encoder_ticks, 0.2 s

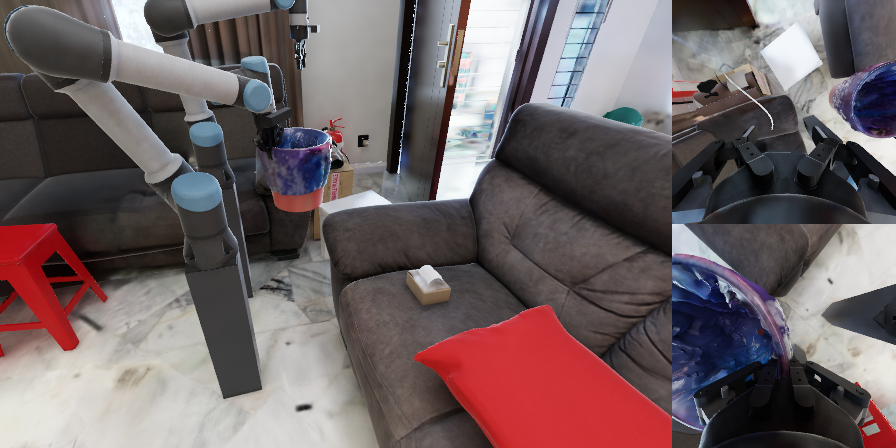R joints -154 -115 135 -117 -88 77, 223 17 787, 9 8 -99, -77 -63 -12, 8. L joints -172 -97 89 -82 -90 27, 411 440 999, 0 0 -100, -33 -94 0, 85. Camera 141 -1109 1204, 22 82 -53, 96 -26 0
297,743,3579,721,1041,2923,8,87,940,3059,1120,1021,2358,85

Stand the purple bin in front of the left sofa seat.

59,629,3511,918,1072,2640,0,87,940,3059,1120,1021,2358,85
